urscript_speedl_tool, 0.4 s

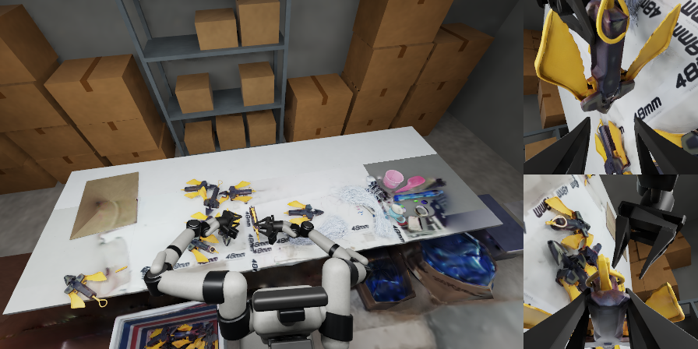R -50 1051 521, -98 16 8, -12 -90 42, 32. L -143 1044 556, 72 56 40, -34 80 -50, 42. Camera 1234, -2 77 64, 100 2 0

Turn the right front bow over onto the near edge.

speedl(in_tool([0.031, -0.050, -0.033, 0.80, -0.27, -0.43]), a=5) # right
rq_move(213) # right
speedl(in_tool([-0.087, 0.051, 0.003, -0.61, -0.15, 0.58]), a=5) # left
rq_move(133) # left
